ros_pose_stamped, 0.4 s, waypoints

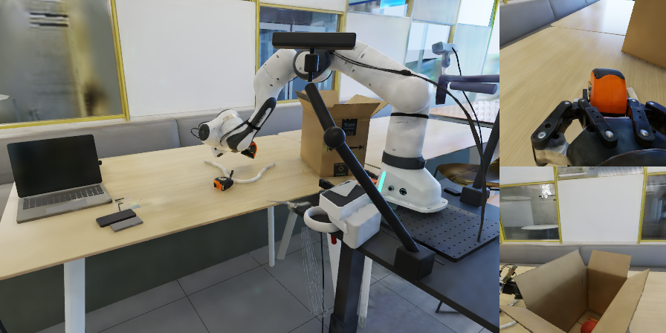R 665 193 81, 37 -83 -42, -91 -40 -2, 47. Camera -585 926 496, 81 -48 -33, -51 -86 0
pose: {position: {x: 0.6648, y: 0.1928, z: 0.0808}, orientation: {x: 0.703, y: -0.463, z: 0.456, w: 0.289}}
gripper: {position: 0.0469}

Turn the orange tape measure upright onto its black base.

pose: {position: {x: 0.6694, y: 0.1946, z: 0.0554}, orientation: {x: 0.707, y: -0.462, z: 0.447, w: 0.295}}
gripper: {position: 0.0064}
